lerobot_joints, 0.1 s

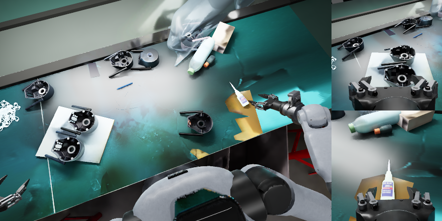R joints -125 40 88 105 45 -33 -41, 321 -558 97, 67 13 -73, 18 -98 0, 70. L joints 126 -40 -111 -94 -38 24 74, 300 577 258, 71 -37 -60, -48 -88 -2, 90. Camera 133 27 978, 31 -11 -95, -34 -94 0
{"right_j1.pos": -124.8, "right_j2.pos": 40.2, "right_j3.pos": 87.8, "right_j4.pos": 104.6, "right_j5.pos": 44.6, "right_j6.pos": -33.4, "right_j7.pos": -40.9, "right_grip.pos": 78, "left_j1.pos": 125.5, "left_j2.pos": -39.6, "left_j3.pos": -111.2, "left_j4.pos": -94.1, "left_j5.pos": -37.6, "left_j6.pos": 23.7, "left_j7.pos": 73.6, "left_grip.pos": 100}

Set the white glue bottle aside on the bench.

{"right_j1.pos": -122.2, "right_j2.pos": 39.8, "right_j3.pos": 81.3, "right_j4.pos": 106.1, "right_j5.pos": 45.7, "right_j6.pos": -35.9, "right_j7.pos": -33.4, "right_grip.pos": 71, "left_j1.pos": 125.5, "left_j2.pos": -39.6, "left_j3.pos": -111.2, "left_j4.pos": -94.1, "left_j5.pos": -37.6, "left_j6.pos": 23.7, "left_j7.pos": 73.6, "left_grip.pos": 100}
